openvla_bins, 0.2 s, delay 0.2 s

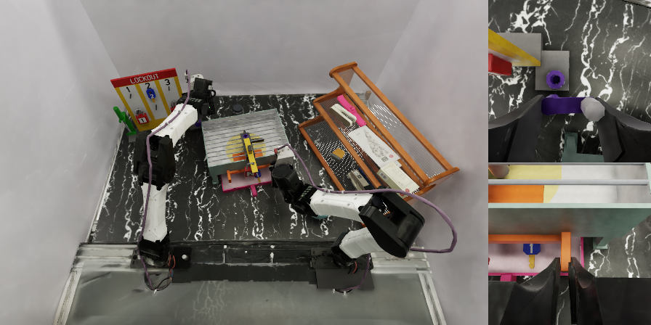R 117 28 999, -18 -54 82, 98 -18 9, 10. L -181 -215 1113, -21 -30 93, 96 -25 14, 57. Camera 962, -2 -51 -86

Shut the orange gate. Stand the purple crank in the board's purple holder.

128 130 127 129 129 128 101 126 125 132 128 127 126 46
